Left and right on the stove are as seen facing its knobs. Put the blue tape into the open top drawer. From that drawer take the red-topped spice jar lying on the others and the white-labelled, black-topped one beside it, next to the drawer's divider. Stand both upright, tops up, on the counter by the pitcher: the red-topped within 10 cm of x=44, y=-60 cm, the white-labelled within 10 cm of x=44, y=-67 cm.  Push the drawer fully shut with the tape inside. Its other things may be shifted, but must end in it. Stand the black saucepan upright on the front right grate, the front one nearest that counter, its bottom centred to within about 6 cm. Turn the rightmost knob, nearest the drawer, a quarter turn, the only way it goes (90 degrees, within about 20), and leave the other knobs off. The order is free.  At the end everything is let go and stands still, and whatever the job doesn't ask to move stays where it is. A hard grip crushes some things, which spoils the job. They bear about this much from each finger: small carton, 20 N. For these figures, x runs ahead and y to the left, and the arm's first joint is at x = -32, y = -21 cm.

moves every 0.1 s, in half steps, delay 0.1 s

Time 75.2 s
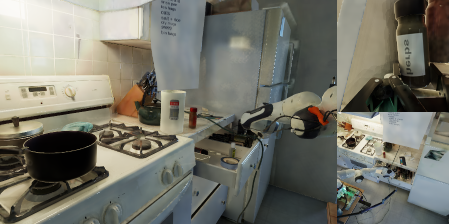C511 R621622572484592536529469591047e634537432

R498508498502492498500
R500508498502492500460
R500508498502492500460
R500508498502494500460
R500508498502494498460
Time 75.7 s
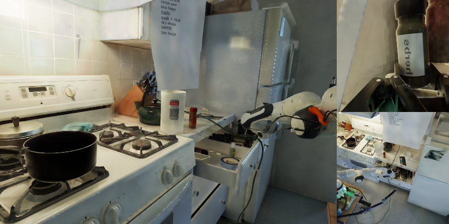C511 R621622572484592536528469591043e634537432

R500508498502496498460
R500508498
R501508496
R501508496
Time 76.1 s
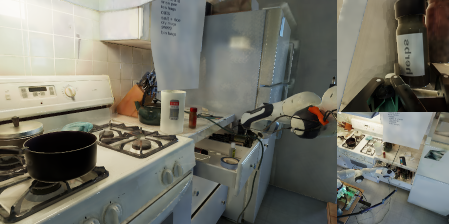C511 R621622572484592537527468591043e634537432

R499508496e498490502
R499508494e498490502
R499508494
R499496492e492454509
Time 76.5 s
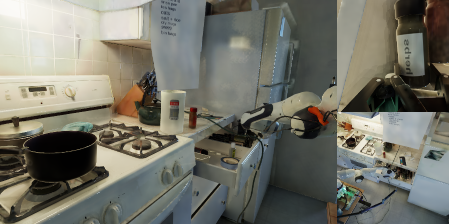C511 R621622573484591537527468591043e634536432

R500484490e490430512
R501466486
R501448482
R502418478496496501490
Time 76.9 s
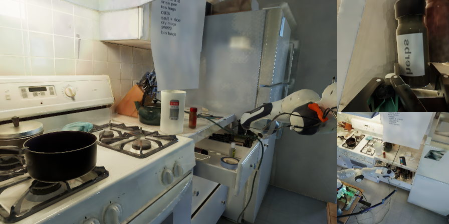C511 R621622573484591538527467590043e633532433

R499392473496496501490
R494356466490502508490
R489332459487508514490
R473312448484514521490
